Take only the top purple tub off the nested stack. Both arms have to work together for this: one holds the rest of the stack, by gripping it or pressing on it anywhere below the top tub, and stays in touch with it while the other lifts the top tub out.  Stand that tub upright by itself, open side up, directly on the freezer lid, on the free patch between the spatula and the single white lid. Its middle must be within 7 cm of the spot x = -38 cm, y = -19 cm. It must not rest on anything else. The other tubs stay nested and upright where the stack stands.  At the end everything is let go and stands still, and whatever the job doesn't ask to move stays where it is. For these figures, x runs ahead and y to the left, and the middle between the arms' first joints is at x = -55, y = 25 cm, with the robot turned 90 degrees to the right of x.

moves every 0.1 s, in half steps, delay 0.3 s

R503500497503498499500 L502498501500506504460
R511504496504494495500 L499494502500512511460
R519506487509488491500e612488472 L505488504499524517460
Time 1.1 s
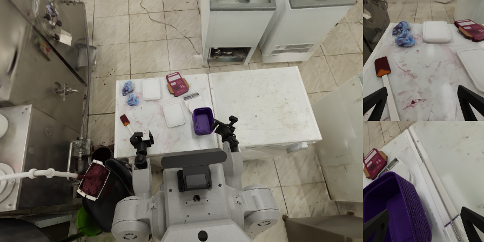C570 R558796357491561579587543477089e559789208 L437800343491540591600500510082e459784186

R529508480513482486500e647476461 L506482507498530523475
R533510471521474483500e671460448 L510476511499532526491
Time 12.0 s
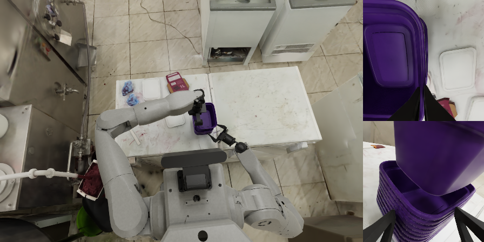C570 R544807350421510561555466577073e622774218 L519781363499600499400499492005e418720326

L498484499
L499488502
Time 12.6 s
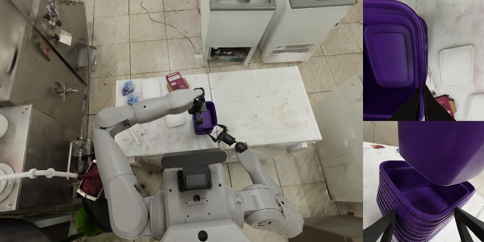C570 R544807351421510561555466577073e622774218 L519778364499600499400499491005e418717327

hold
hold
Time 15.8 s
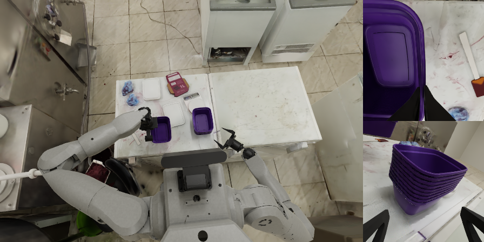C570 R556811342422513561554467577089e629767210 L450795345500600500400500491005e366720279

R500488500 L471546491
R500494500 L483548494
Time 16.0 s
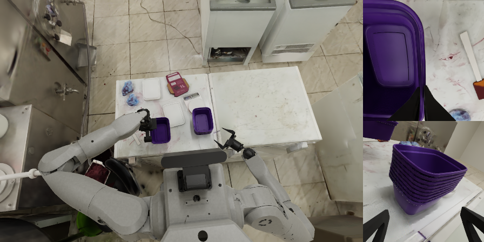C570 R556810342422512561554467577089e629767210 L448799344501600501400501491005e365721277

L486548496
L487544494e505526489
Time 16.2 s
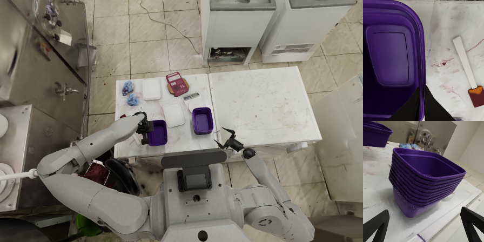C570 R556809342421511561554466577089e629766210 L443805343500600500400500490005e365722275

L492536494e504524491
L495532491
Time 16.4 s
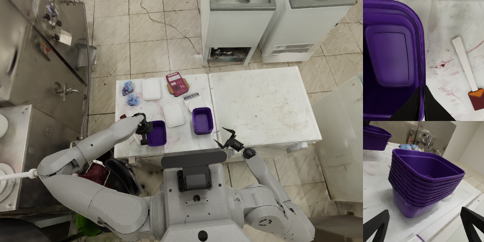C570 R556809342421511561554466577089e629766210 L442808343500600500401500490005e365723274

L499522497
L499518502
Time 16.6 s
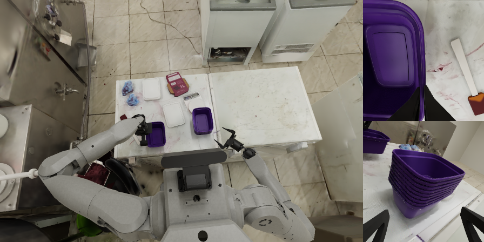C570 R556809342421511561554466577089e629766210 L441812342500600500401499490005e365724273

L502518501
L501518498
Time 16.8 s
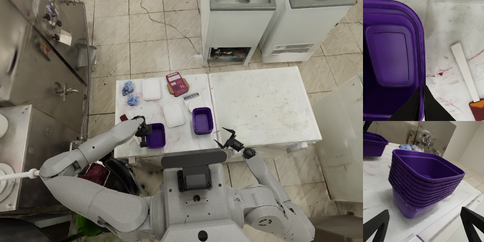C570 R556809342421511561554466577089e629766210 L440814342500600499401499490005e365726272

L501518498
L500518500
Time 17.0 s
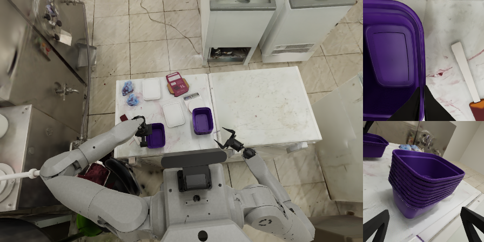C570 R556809342421511561554466577089e629766210 L440815342500600500401499490005e365726272

L502512501
L503506499
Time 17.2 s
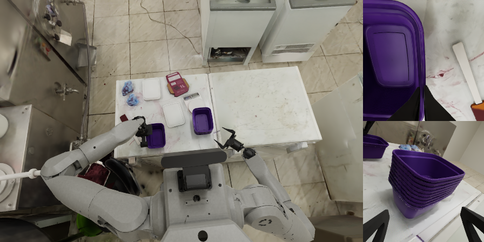C570 R556809342421511561554466577089e629766210 L440816342500600500401500490005e366727272

hold
hold
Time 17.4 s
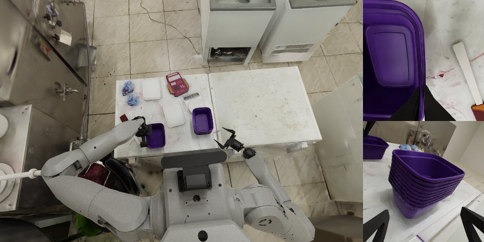C570 R556809342421511561554466577089e629766210 L440817342500600500401500490005e366727273

hold
L500502500500500500525
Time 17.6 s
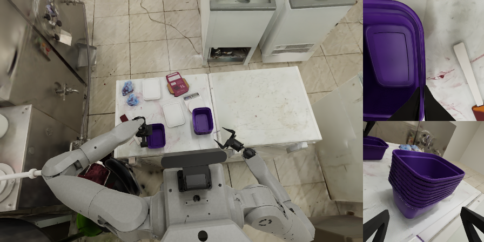C570 R556809342421511561554466577089e629766210 L440817342500600500400500490005e366727273

L500502500500500500525
L500502500500500500519
hold
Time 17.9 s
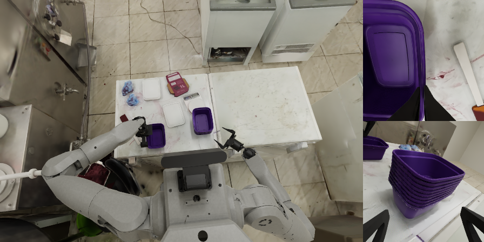C570 R556809342421511561554466577089e629766210 L440817342500600500400500490018e366727273

hold
hold
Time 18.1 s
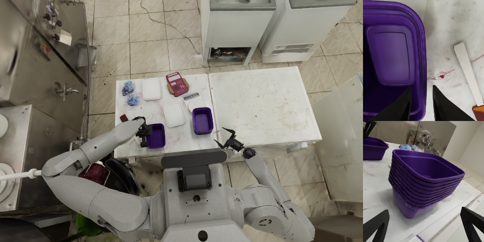C570 R556809342421511561554466577089e629766210 L440817342500600500400500490028e366727273

hold
L500488500
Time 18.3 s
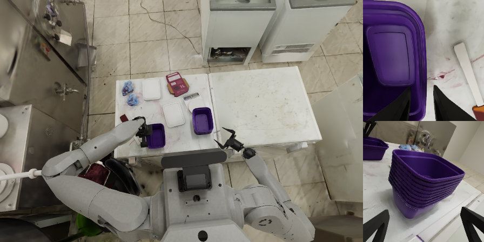C570 R556809342421511561554466577089e629766210 L441817342500600499400500490028e366727273

L500476500
L500440500
L500412500
L496412509
L493430510
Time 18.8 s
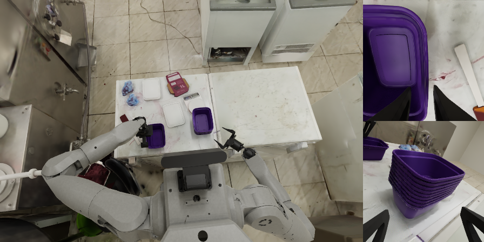C570 R556809342421511561554466577089e629766210 L442815340500600498400500491028e365726272

L497466501
L497490497
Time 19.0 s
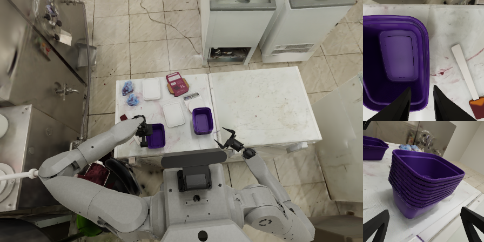C570 R556809342421511561554466577089e629766210 L442805342500600499400500490028e364723272

hold
hold
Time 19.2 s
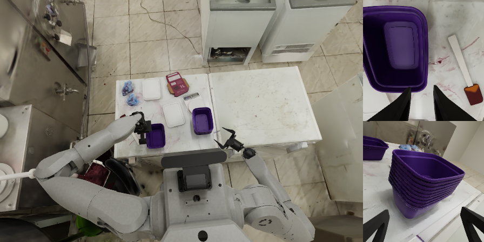C570 R556809342421511561554466577089e629766210 L441800343500600501400500490028e363721272

hold
hold
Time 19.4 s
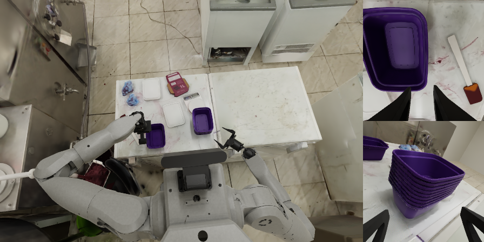C570 R556809342421511561554466577089e629766210 L441800343500600500400500490028e363721272

hold
hold
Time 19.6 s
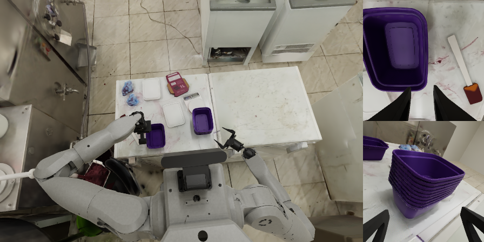C570 R556809342421511561554466577089e629766210 L441800343500600500400500490028e363721272

hold
hold
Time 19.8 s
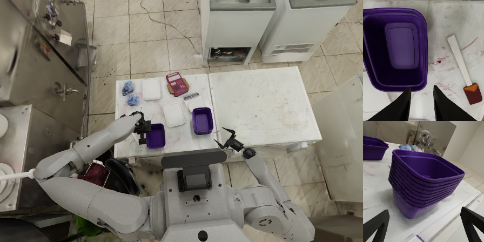C570 R556809342421511561554466577089e629766210 L441800343500600500400500490028e363721272

hold
hold
